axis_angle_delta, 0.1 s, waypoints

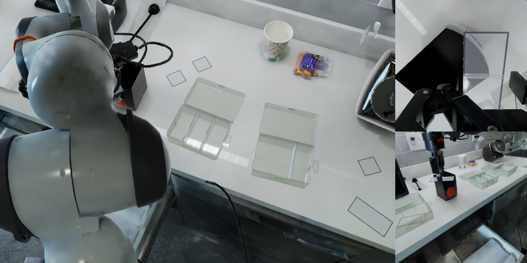R 562 156 133, 0 0 -100, -58 82 0, 63. Camera -1 -151 962, 45 4 -89, 9 -100 0

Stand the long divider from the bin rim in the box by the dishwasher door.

position: -0.3 0.2 1.1; rotation: -0.39 0.00 -0.92 0.4; gripper: 3.0
